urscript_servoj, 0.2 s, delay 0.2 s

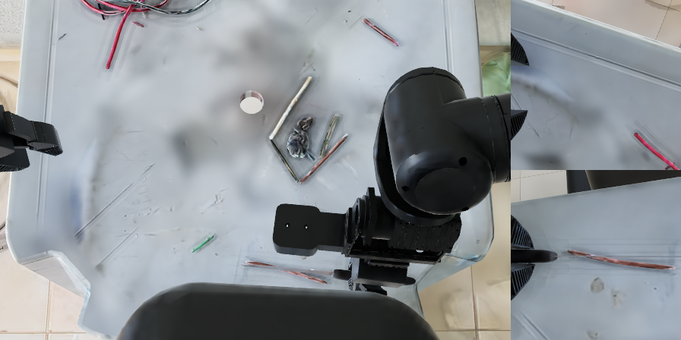R joints -92 -42 112 -135 -111 72 -25, 163 -147 48, -20 1 -98, 97 -11 -20, 14. L joints -7 87 -20 -125 158 35 57, 315 265 108, 10 -29 -95, 29 -91 31, 41. Camera 138 10 851, 20 -2 -98, -1 -100 2
servoj([-1.6070, -0.7399, 1.9478, -2.3618, -1.9303, 1.2572, -0.4335]) # right
rq_move(218) # right
servoj([-0.1227, 1.5250, -0.3455, -2.1770, 2.7640, 0.6110, 0.9945]) # left
rq_move(143) # left

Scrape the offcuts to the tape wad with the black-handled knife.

servoj([-1.6258, -0.6998, 2.0267, -2.3560, -1.9973, 1.1818, -0.5210]) # right
rq_move(255) # right
rq_move(140) # left
